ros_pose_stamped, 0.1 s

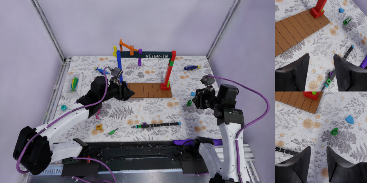R 222 -292 220, 81 24 -54, 30 -95 3, 31. L 274 54 221, 59 -75 -29, -65 -66 38, 45. Camera -199 42 899, 57 -4 -82, -3 -100 2
right_pose: {position: {x: 0.2220, y: -0.2922, z: 0.2197}, orientation: {x: -0.866, y: -0.142, z: -0.475, w: 0.060}}
right_gripper: {position: 0.0305}
left_pose: {position: {x: 0.2745, y: 0.0543, z: 0.2209}, orientation: {x: 0.780, y: -0.196, z: 0.472, w: 0.361}}
left_gripper: {position: 0.0454}

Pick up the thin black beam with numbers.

right_pose: {position: {x: 0.2113, y: -0.2935, z: 0.2101}, orientation: {x: -0.873, y: -0.179, z: -0.444, w: 0.090}}
left_pose: {position: {x: 0.2420, y: 0.0515, z: 0.1770}, orientation: {x: 0.774, y: -0.325, z: 0.421, w: 0.343}}
left_gripper: {position: 0.0461}
